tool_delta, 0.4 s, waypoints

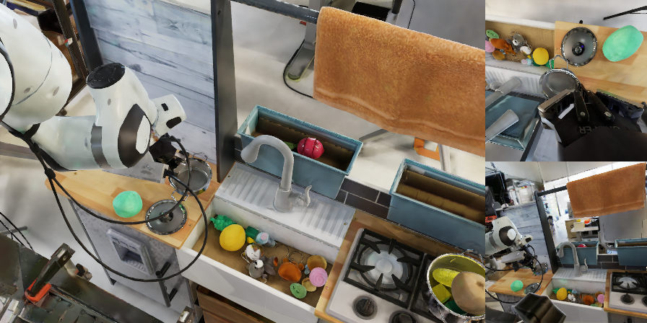R -162 837 660, 20 97 16, -93 14 33, 9. Camera 921, 0 77 64, 100 0 0

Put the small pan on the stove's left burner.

R531470496501501503491
